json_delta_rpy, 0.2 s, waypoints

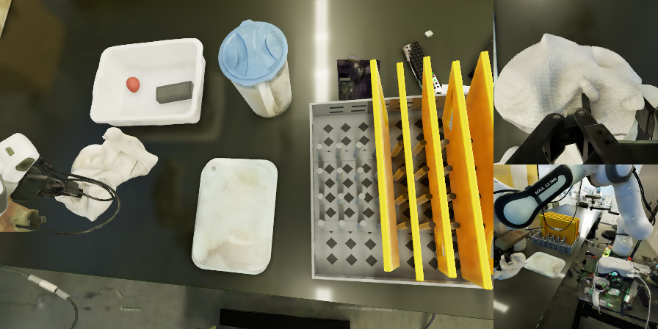R 551 405 262, 0 0 -100, -7 100 0, 47. Camera 453 -195 906, 25 24 -94, 6 -97 -24

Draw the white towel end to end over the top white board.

{"arm": {"position": {"x": 33.4, "y": 70.7, "z": -42.9}, "rotation": {"roll": -0.4, "pitch": 0.4, "yaw": -1.5}, "grip": 0.09}}
